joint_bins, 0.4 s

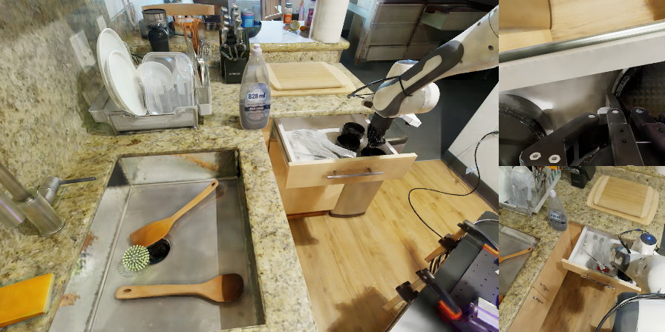R joints -19 43 -4 -106 5 149 -78, 584 -244 -106, 0 0 -100, -77 64 0, 6. Camera 263 614 504, 58 -44 -68, -59 -80 2

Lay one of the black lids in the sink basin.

132 104 126 117 126 115 132 0
